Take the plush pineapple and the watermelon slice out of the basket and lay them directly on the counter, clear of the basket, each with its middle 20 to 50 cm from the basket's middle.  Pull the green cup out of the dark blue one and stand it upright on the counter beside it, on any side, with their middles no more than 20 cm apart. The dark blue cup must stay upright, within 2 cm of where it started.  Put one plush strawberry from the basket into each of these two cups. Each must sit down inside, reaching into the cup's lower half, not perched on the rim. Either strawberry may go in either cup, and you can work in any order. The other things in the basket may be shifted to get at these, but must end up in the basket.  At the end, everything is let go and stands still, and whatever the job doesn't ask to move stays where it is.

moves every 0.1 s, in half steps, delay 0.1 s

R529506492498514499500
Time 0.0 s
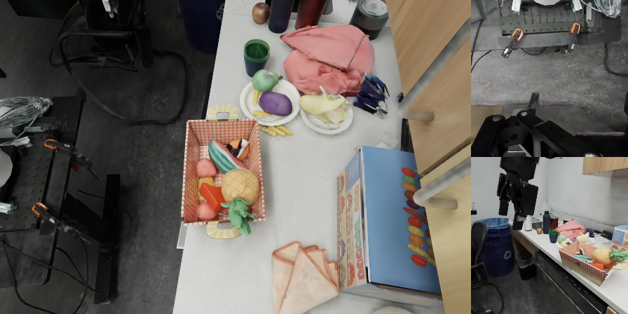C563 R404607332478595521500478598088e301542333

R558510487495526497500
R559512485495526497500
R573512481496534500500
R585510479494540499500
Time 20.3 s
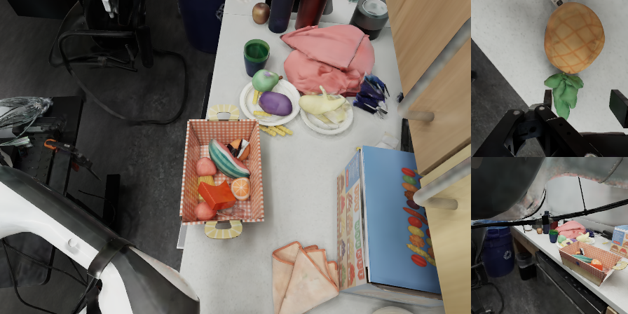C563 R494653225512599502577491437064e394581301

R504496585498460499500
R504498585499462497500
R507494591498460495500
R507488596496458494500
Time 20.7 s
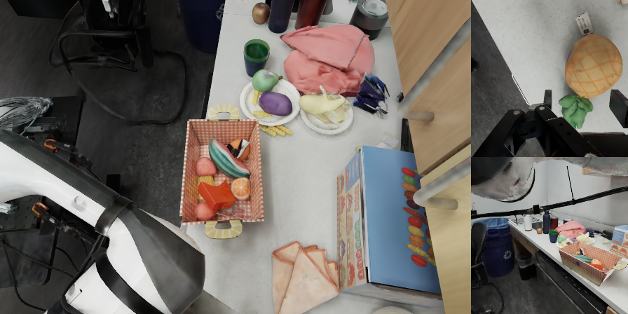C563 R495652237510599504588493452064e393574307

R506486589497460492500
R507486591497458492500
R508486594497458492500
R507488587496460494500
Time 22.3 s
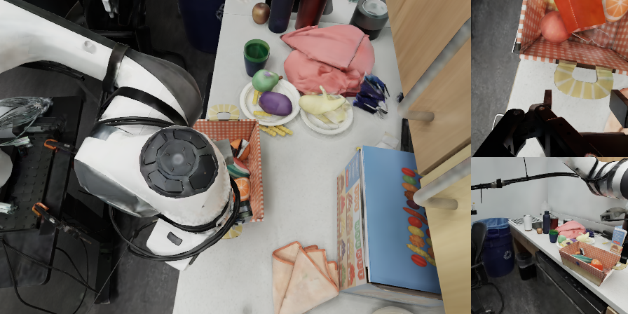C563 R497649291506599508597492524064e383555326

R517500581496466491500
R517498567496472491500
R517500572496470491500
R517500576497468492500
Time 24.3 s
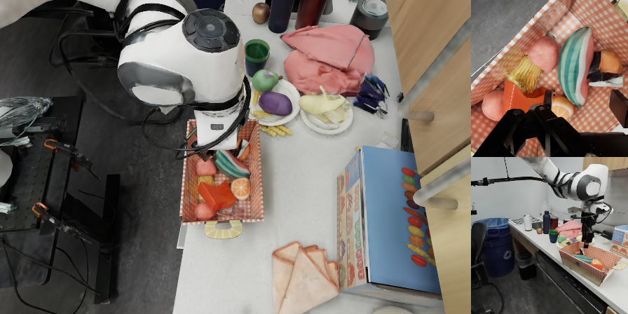C563 R500653337503600508569492572064e382553337

R522498518500492491500
R523498512500492491500
R521498506500494491500
R521498502499496493500
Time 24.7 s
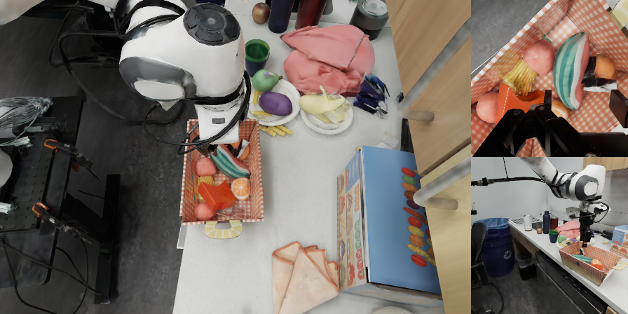C563 R500653339503600508567492574064e382553338

R521498502499496493500
R521498502499496493500
R519498503501496494500
R514500503
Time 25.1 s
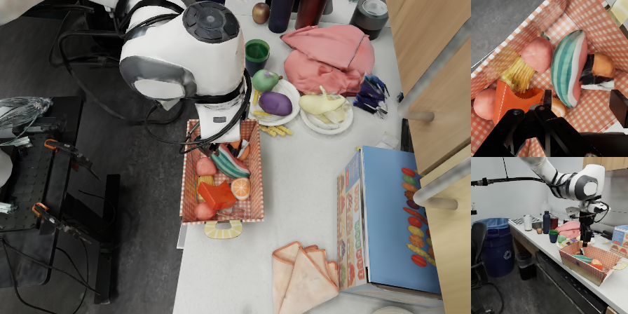C563 R501652340505600507566491575064e382553338

R509502500
R506502496
R504504497
R504502497
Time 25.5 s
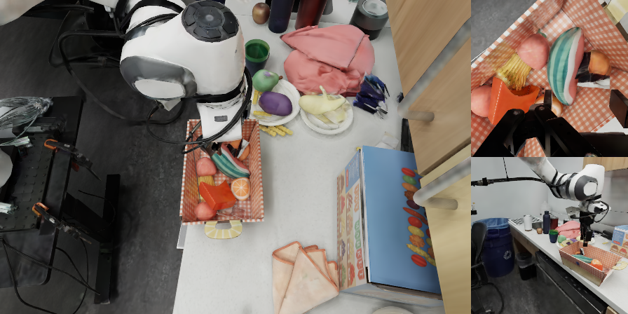C563 R502652340506599508565490576064e382553338

hold
R504500502
R504498502
R504498502
R504498502
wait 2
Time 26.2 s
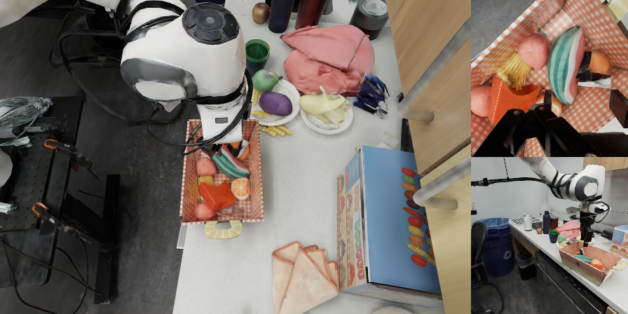C563 R502652339506599508565490576064e383553338

hold
hold
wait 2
R502528496504502497500
R506556492507504495500
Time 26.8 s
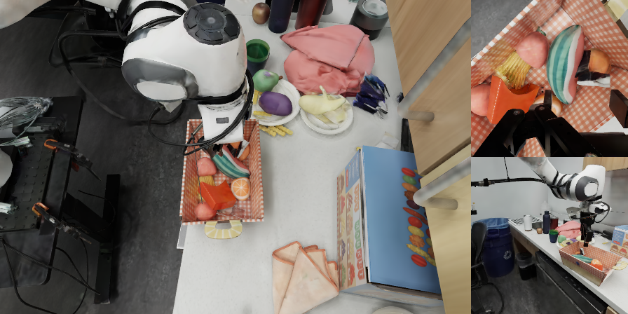C563 R503653339507599508565490576063e383554338

R510584489509506491500
R506602488511506492500
R500584491510504494500
R497578496507502495500
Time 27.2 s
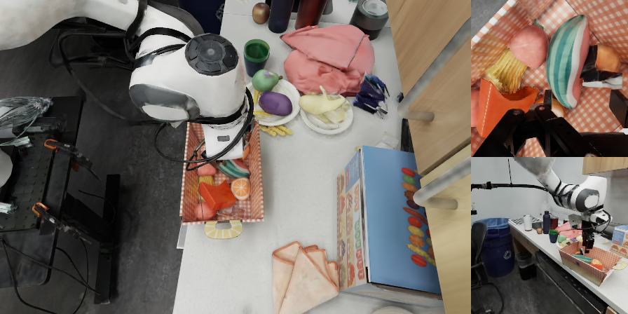C563 R505664338510599510566486574063e386557337

R495572502505502496500
R493564505
R492560507
R491542504
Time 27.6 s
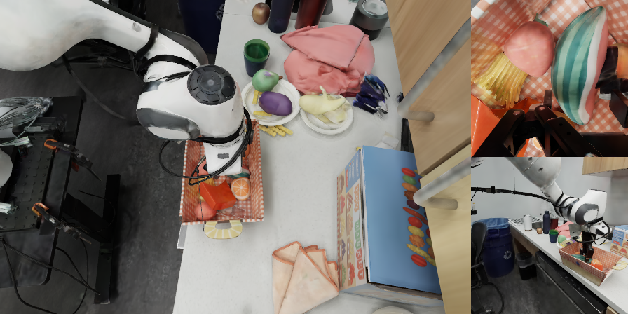C563 R506674337511599511567484573063e390560336

R492524503
R492512503
R492504503
R492502503504500497460
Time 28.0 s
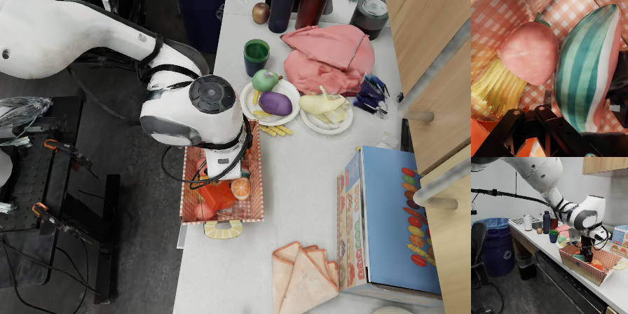C563 R506679337511599512567484573063e392562336

R492502503503500499460
R492502503503500499460
R492502503503500499460
R492502503503500499460
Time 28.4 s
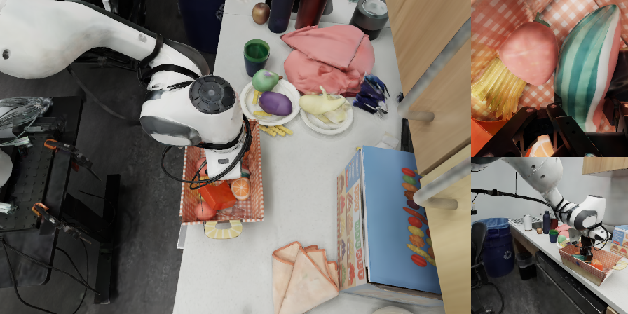C563 R506679337511599512566484573045e392562336

R492502503503500499460
R490502502503500499460
R490500502
R490500502
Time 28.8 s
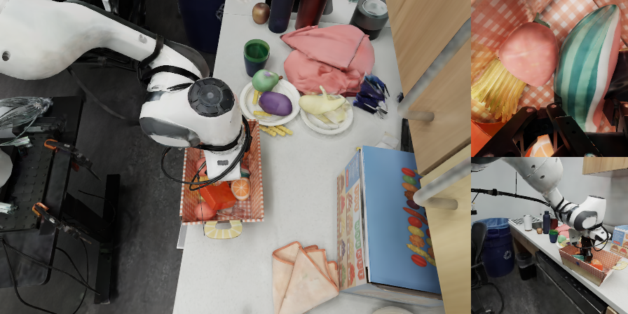C563 R506680337511599513566483573045e392562336

R490498502
R492498503
R488482501
R487468500
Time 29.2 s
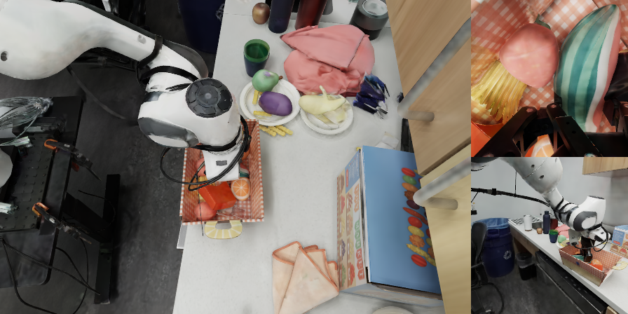C563 R505680337512598513566482573045e391561336

R485444499
R484422496
R486388493
R486364488
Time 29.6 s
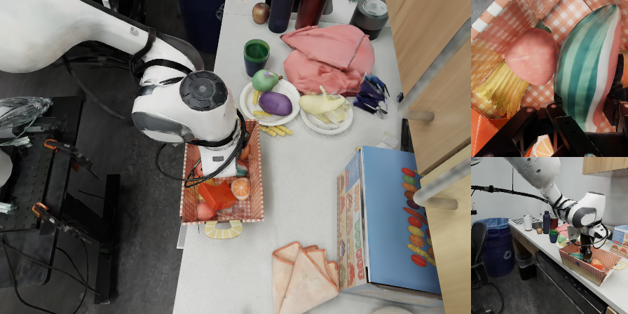C563 R504674338513598513566482573045e388558336

R488344485
R491334482
R497376485
R501424485
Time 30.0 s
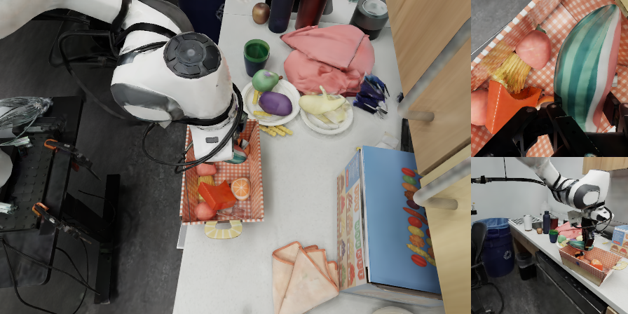C563 R502654337513598515565480573045e381552336

R505470487495504504490
R506494488495504504490
R509500487495504504490
R511498488495504504490
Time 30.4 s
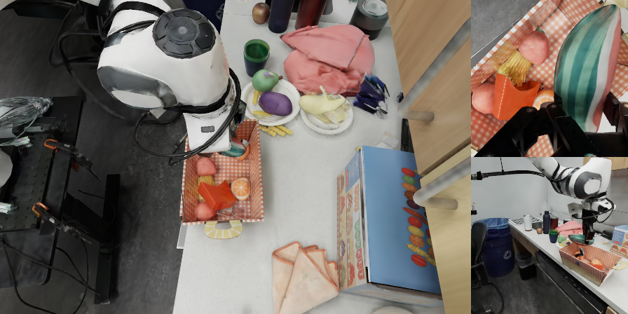C563 R501648337513598515565480573045e377550336

R511496492496502503490
R511496497
R509498500
R504500500
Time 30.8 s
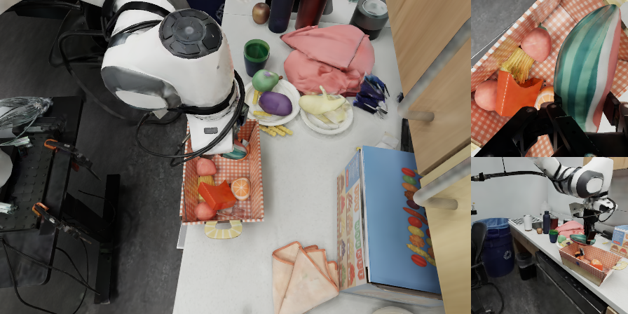C563 R502647335512598514566482573045e379551336

hold
hold
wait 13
R499498470500494500490
R500498439500486500490
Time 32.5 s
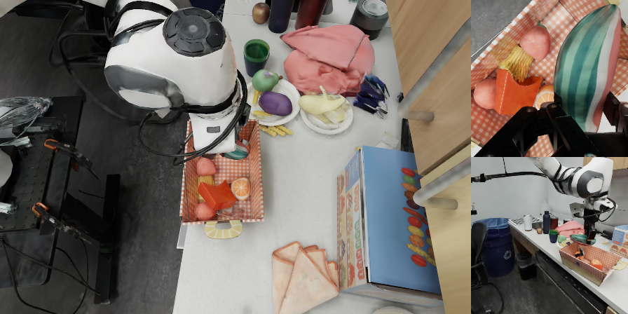C563 R503647335511598513566483573045e379551336

R501498437500486500490
R506498422500482500490
R510498420500480500490
R515500413503476499490
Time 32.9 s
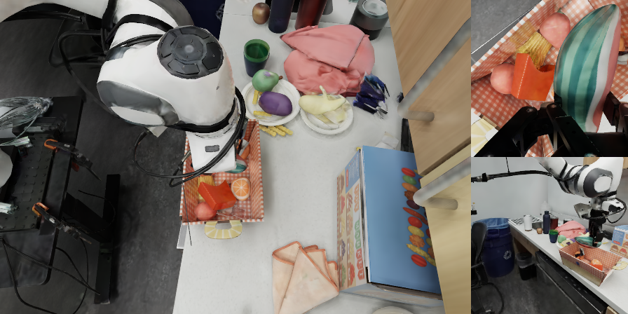C563 R501647325510599513562484577045e379551333

R519504433503480499490
R521506432503480499490
R525506430504478500490
R525506421504476500490
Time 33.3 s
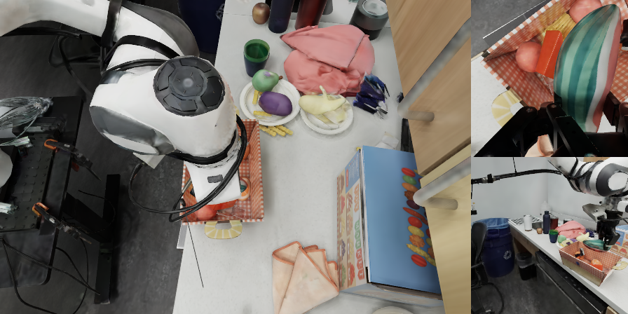C563 R501646314509599513555485582045e380552330

R525506434505480498490
R527506431505480498490
R526506428505478498490
R528504420505476498490
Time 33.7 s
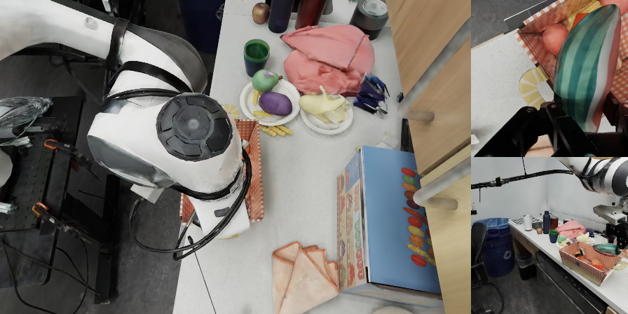C563 R501647301507599513546485587045e384556326

R527504435506482496490
R528506431506480496490
R529506427506478496490
R530504419506476496490
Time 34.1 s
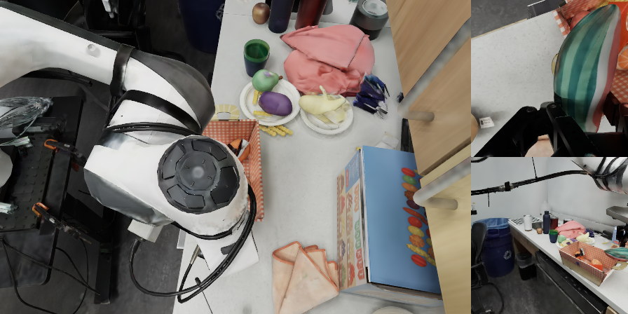C563 R501647289505599514538486591045e387560321

R530504432506482496490
R529514430506478496490
R530524428506474496490
R532530420506472496490
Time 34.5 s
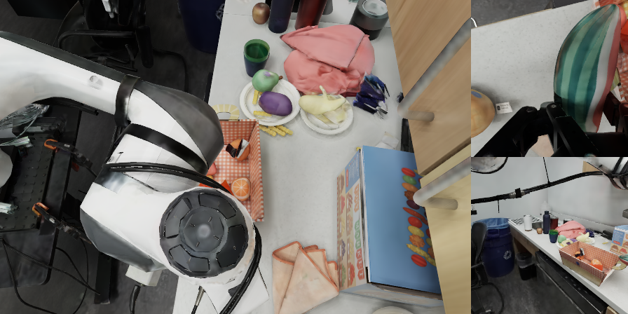C563 R502646279503599514530485594045e390565316

R531528435505478496490
R532548447505484496490
R530568459505488496490
R530584464505490496490
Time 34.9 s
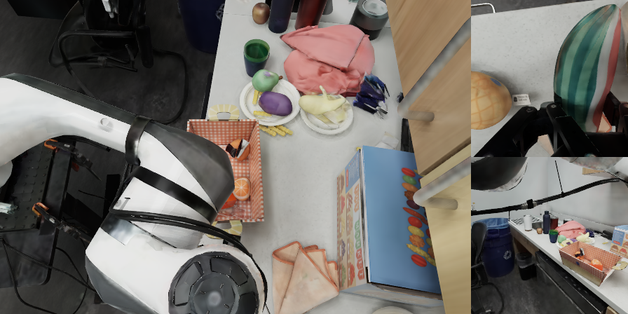C563 R502650268501599516521485597045e394573311

R527568473505494496490
R527574482503496495490
R528574490502496492490
R530576495500496491490
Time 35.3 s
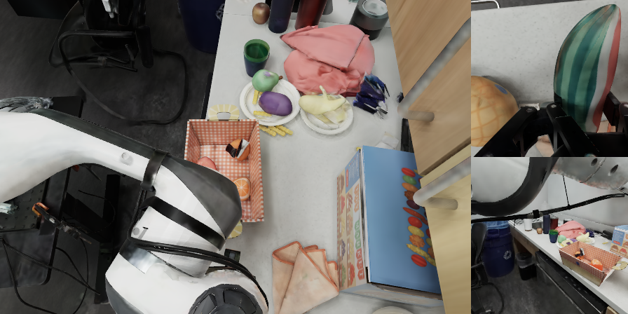C563 R502662264499599517518484597045e397580308

R527560496500498491490
R523556498502498492490
R522548500502498492490
R521544502503498490490
